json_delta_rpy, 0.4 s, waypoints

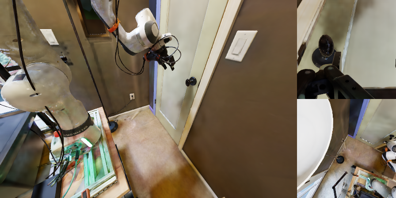R 66 -600 999, -12 -53 -84, 98 7 -18, 63. Camera -419 -138 1221, 69 -41 -59, -52 -85 -1

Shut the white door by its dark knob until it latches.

{"arm": {"position": {"x": -57.1, "y": -83.3, "z": -32.9}, "rotation": {"roll": -0.7, "pitch": 2.6, "yaw": -10.0}}}
